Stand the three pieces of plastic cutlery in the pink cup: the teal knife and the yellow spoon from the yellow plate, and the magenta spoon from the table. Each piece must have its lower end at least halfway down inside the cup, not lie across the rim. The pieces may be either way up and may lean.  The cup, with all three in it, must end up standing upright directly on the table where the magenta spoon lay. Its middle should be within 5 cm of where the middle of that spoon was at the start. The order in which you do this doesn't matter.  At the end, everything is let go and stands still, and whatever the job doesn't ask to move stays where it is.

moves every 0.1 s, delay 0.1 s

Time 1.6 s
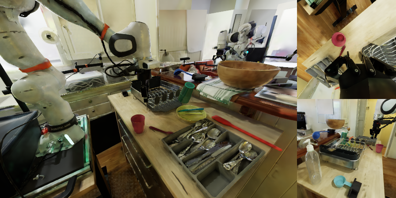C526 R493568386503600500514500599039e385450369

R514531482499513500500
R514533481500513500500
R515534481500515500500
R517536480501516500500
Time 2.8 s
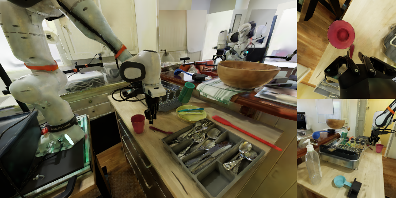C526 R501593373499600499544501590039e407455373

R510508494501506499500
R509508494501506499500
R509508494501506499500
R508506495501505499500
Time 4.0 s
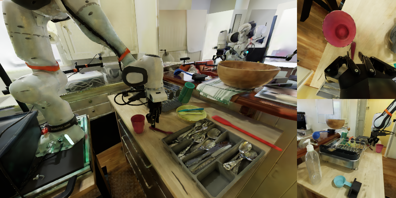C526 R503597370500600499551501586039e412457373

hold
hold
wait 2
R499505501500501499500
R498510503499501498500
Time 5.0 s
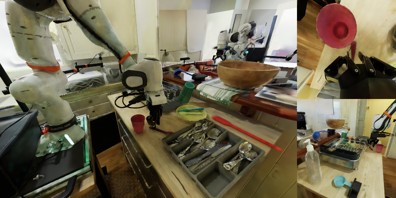C526 R504601370503600498553500585039e414458374

R494510505
R494508504
R495508504
R495509504
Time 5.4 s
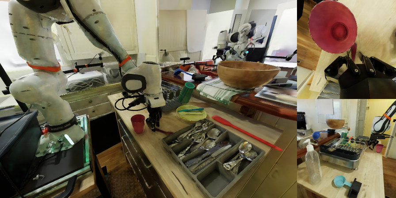C526 R504604370504600498554500584039e416459374

R495508504
R495506504
R495503505
R495502505
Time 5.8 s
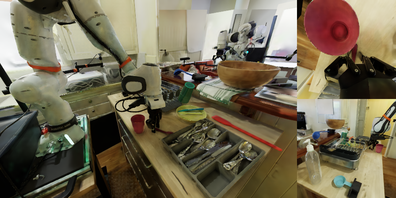C526 R504606370504600497554500584039e417460375

R495502505
R495502504
R495502504
R495502503499499500460
R495502503500499500460
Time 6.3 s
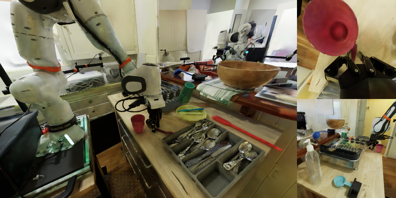C526 R504606371505600497553500585038e417460375

R495503502500500500463
R500500500
R500500500500500500509
R500500500500500500509
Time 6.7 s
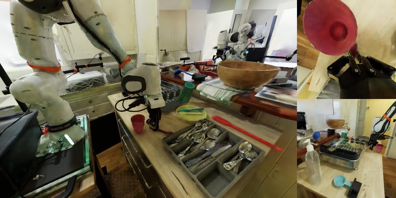C526 R504605371505600497553500585019e417459375

R500500500500500500509
hold
hold
hold
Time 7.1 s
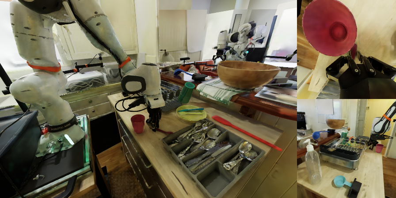C526 R504606371505600497553500585028e417459375

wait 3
R501499498500500500493
R501498498500500500493
R500498498500500500473
R500499499500500500478
R500499499500500500480
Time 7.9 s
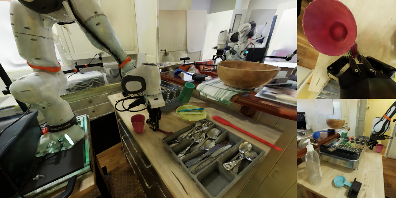C526 R504605371505600497553500585020e417459375

R500499499500500500481
R500499499500500500481
hold
hold
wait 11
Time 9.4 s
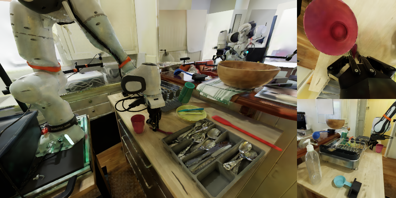C526 R504605371505600497554500584019e417459375

hold
R499488501502499503490
R498477500503499505490
R496455500506498510490
R495436501509497514490
R492424502512496517490
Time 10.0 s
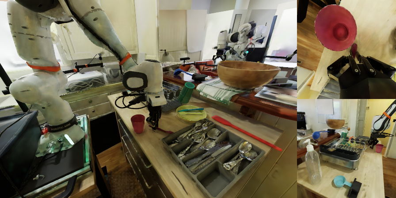C526 R503600370499600499554502584019e414458374

R490420504514495518490
R486428505515494520490
R483437506515494521490
R481449506515494522490
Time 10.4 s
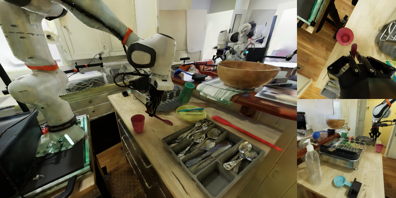C526 R499577369479597509551503586019e407455371

R482458507514494522490
R482466507514494522490
R483473507514494523490
R484480507514494523490
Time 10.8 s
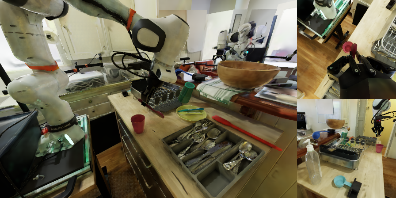C526 R490562370458589519546503589019e408455369

R484485507514494524490
R485489507514494524490
R485490507514495524490
R486491507513495524490
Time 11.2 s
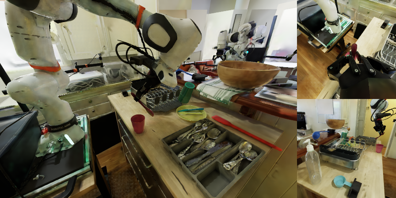C526 R481556371437574525541504591019e416459369

R488492507513495523490
R495495507510496517490
R497496507510497515490
R497496508509497514490
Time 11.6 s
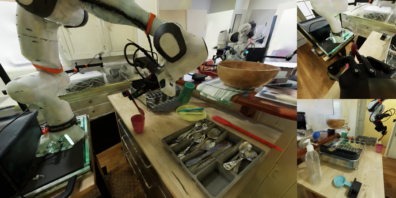C526 R474554371422556528536504593019e425464369

R497495508509498514490
R500497507508498511490
R501498507507498510490
R500498507507498510490
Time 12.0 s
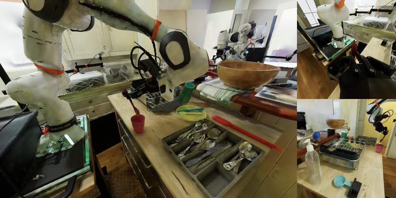C526 R471552371416546528533504594019e429467369

R499498508507498511490
R498498508508498512490
R501499507507499509490
R504501506506500506490
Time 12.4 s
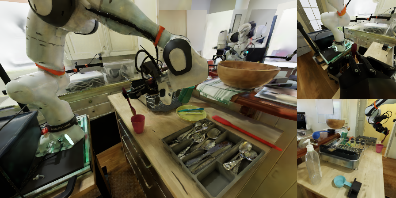C526 R468551372410535528531504595019e433471369

R506501505505500503490
R507499506504500502490
R507498506504500501490
R507498506504501501490
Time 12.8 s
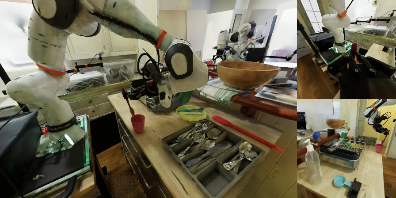C526 R468552372409531528530504595019e435472369

R506500505503501501490
R504501503
R502502501
hold
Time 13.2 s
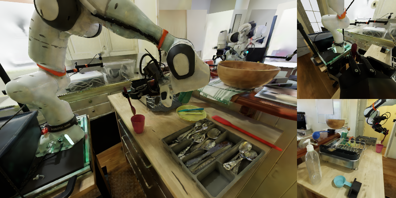C526 R470551373409530529531501595019e436474368

hold
hold
hold
hold
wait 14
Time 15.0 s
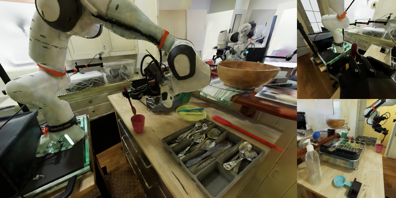C526 R470551373409530529531501595019e437474368

hold
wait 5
R502507500
R503514500
R506528500500500499490
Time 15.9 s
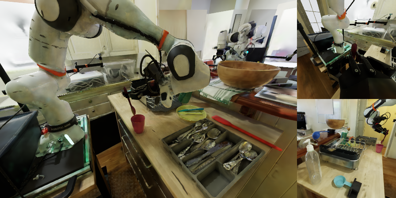C526 R469551373409529529531501595019e437474368

R508540500
R508536500
R509538500
R510536500501499499490
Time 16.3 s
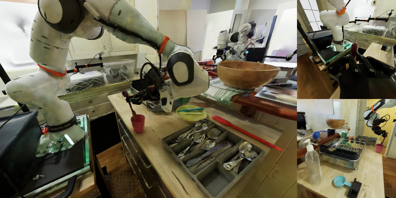C526 R470559373409530529531502595019e438476368

R511535499
R510527499
R510524499
R510522499
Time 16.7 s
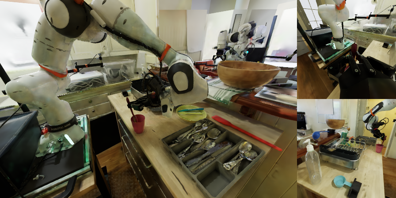C526 R471566374409531529531502595019e441479368

R510521499
R511520499
R511520499
R511519499
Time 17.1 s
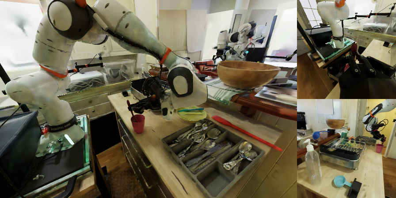C526 R471569373409531529531503595019e442480368

R511519499
R511518499
R511516499
R510513499
